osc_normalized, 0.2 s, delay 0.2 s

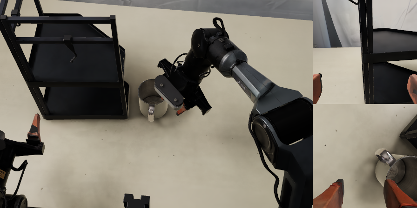R 301 -44 128, -9 29 -95, 69 70 15, 49. L 181 306 203, 99 3 -11, 2 -100 -7, 99. Camera -214 -48 944, 53 5 -85, 9 -100 0

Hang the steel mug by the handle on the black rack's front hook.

[0.027, 0.015, 0.008, 0.017, -0.007, -0.018, -0.01, 0.000, 0.000, 0.000, 0.000, 0.000, 0.000, -1.00]
